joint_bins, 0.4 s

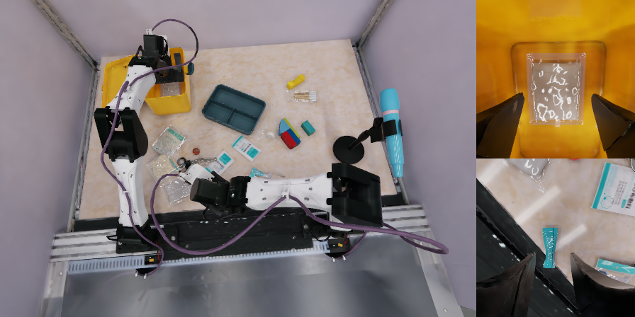R joints 77 101 65 -28 13 21, 112 63 56, 30 39 -87, 79 -61 0, 48. L joints -8 143 128 -36 -7 -8, 605 236 51, 63 3 -78, 4 -100 -1, 88. Camera -36 -3 840, 34 -1 -94, -8 -100 -2

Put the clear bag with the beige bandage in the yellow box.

128 128 128 128 128 128 133 128 114 128 125 128 129 244
